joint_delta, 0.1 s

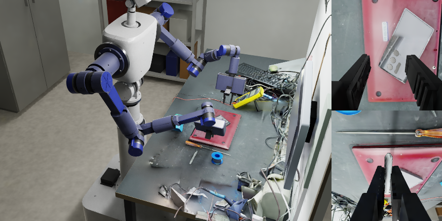R joints -71 105 74 -94 14 101 115, 427 -5 125, 3 45 -89, -100 5 -1, 5. L joints 37 82 -50 -92 -51 110 39, 450 224 193, -2 -26 -97, -100 5 1, 30. Base. Head 0 58. Camera 716 -1450 1272, -29 77 -56, 94 35 0

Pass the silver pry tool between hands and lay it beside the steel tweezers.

R455446545435563515459495 L500500500500500500500499 E500500
